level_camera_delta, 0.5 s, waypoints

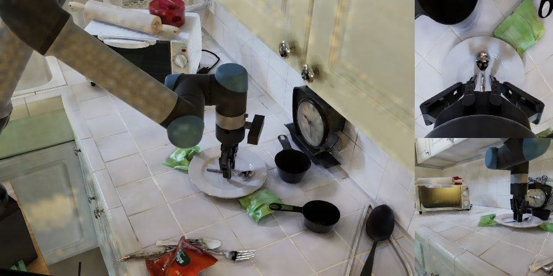R 51 870 964, -1 100 0, -27 0 -96, 34. Camera 903, -1 62 78, 100 1 0

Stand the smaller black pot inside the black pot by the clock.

R500448500500500500501
